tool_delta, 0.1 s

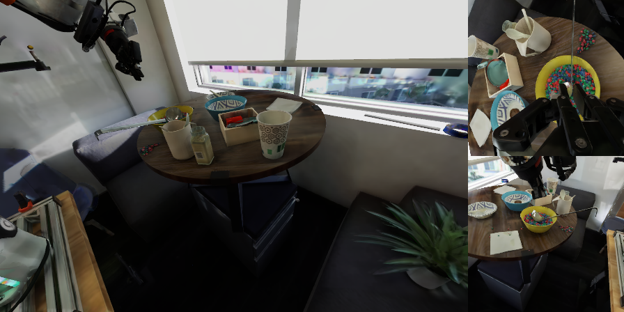R -351 89 637, 43 74 -52, -82 56 11, 16. Camera 301, -7 60 79, 99 11 0

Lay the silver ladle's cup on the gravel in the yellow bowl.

done
